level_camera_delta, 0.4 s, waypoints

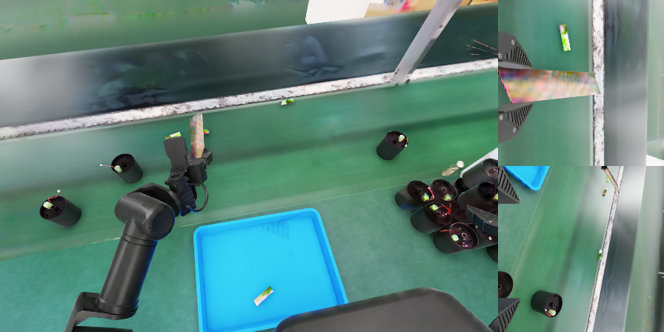R 488 506 224, -46 59 66, 83 1 56, 108. L -168 693 446, -7 62 78, 99 -6 13, 43. Camera 784, 0 87 50, 100 0 0

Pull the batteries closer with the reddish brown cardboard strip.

L565471528515537500457
